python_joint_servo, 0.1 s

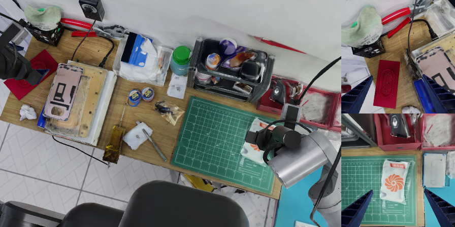R joints -25 -51 22 -128 -43 97 -39, 351 -236 96, 36 1 -93, -3 -100 -3, 103. L joints -9 52 27 -93 66 85 126, 405 463 142, 51 -21 -84, -43 -90 -4, 98. Camera 135 2 1082, 22 5 -97, 24 -97 0
right.servo_j([-0.437, -0.886, 0.376, -2.230, -0.748, 1.690, -0.677])
right.gripper.move(0.103)
left.servo_j([-0.153, 0.904, 0.471, -1.620, 1.151, 1.476, 2.191])
left.gripper.move(0.098)

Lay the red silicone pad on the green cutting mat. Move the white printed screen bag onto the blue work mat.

right.servo_j([-0.506, -0.774, 0.483, -2.063, -0.683, 1.713, -0.601])
left.servo_j([-0.285, 0.967, 0.331, -1.308, 1.120, 1.483, 2.379])
left.gripper.move(0.097)
